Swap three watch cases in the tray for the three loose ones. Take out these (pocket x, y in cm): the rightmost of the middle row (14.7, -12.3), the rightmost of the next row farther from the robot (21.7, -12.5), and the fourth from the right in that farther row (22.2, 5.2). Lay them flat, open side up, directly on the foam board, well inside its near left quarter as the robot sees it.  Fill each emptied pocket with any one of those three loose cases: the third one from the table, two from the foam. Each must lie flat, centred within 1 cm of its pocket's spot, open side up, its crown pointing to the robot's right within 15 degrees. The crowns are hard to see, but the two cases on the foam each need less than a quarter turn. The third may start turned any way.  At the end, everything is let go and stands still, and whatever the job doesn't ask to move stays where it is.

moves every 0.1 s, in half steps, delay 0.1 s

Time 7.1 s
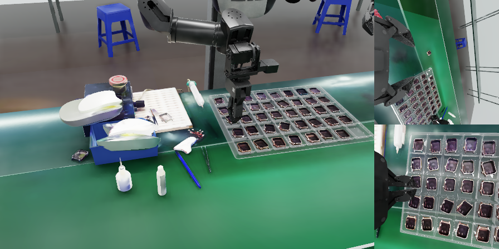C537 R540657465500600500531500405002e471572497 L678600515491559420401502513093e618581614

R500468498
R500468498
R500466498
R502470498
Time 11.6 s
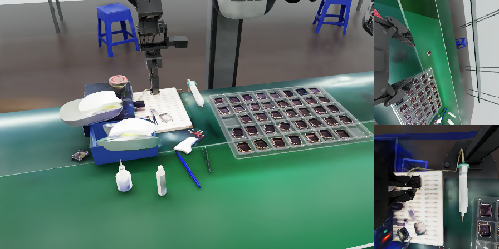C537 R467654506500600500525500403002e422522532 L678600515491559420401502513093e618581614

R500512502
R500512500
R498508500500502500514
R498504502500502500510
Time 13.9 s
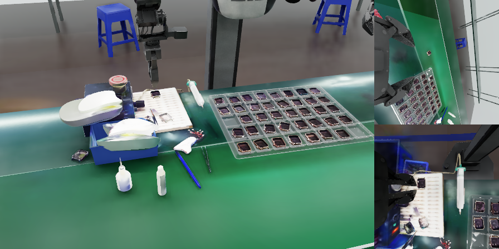C537 R467646506500600501525501403011e421517537 L678600515491559420401502513093e618581614

R534526383498466498500e514548419
R548524340496458500500e525560396
R561512329496458502500e537562391
R561500349496466502500e540552408
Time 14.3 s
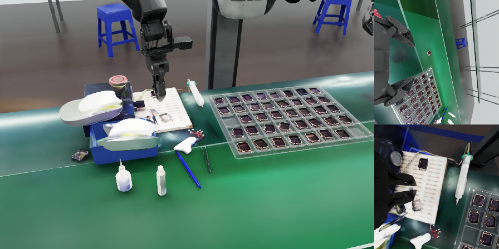C537 R475650484501600502548501412011e424525523 L678600515491559420401502513093e618581614

R545494396496480502500e530530439
R517496451498492500500e515512473
R503500490
hold
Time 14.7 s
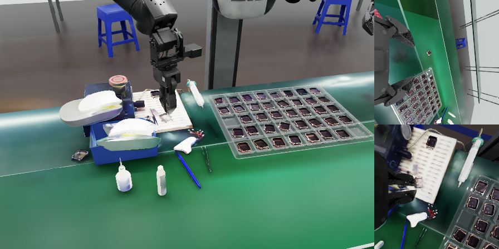C537 R483650467500600500559500419011e429531512 L678600515491559420401502513093e618581614

hold
hold
R500512498500502500500
R502524498
R502530500500502500500
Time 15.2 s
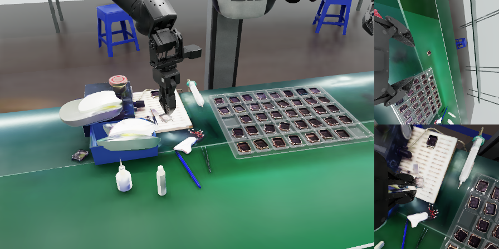C537 R483651467500600500558500419011e429532511 L678600515491559420401502513093e618581614

R501528506
R500526504
R500520504
R500516504
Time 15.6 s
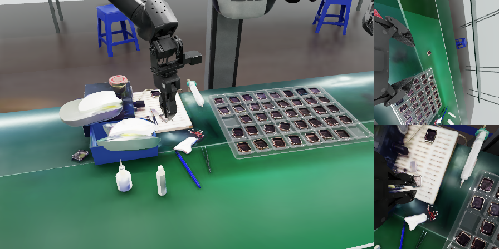C537 R483655466500600500558500418011e431534509 L678600515491559420401502513093e618581614

R501510506500500500489
R501506506500500500489
R502504504502500500493
R502504502
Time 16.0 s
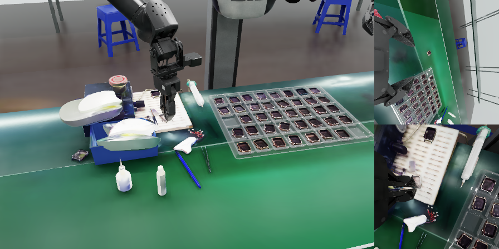C537 R483657466500600500557500418002e431535509 L678600515491559420401502513093e618581614

R502502504
hold
R502490502
R500480502
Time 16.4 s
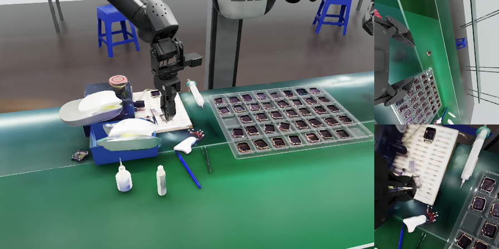C537 R483657467500600500557500418002e431535509 L678600515491559420401502513093e618581614

R498470498
R501466494
R503466494
R501468494
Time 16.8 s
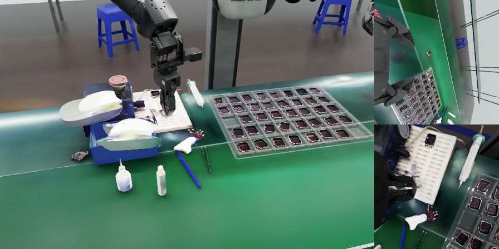C537 R483652468500600501558501418002e430533511 L678600515491559420401502513093e618581614

R499468494
R500466496
R502470496
R501472494
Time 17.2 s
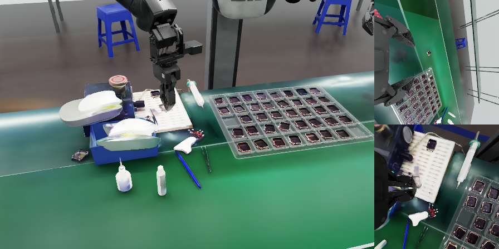C537 R483646468500600501558501418002e428530513 L678600515491559420401502513093e618581614

R499470494
R501466494
R502466496
R500466496
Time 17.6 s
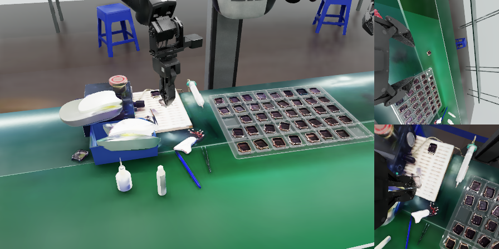C537 R483640468500600501558501418002e427528515 L678600515491559420401502513093e618581614

R500466496
R501472494
R501484494
R500494496
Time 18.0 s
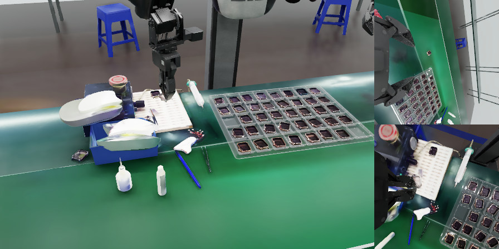C537 R483635467500600501558501418002e426526516 L678600515491559420401502513093e618581614

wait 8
R502502496e502502496
R516508485498504502498e510512481
R533518471496508502498e520526460
R554528465496510502498e534540443
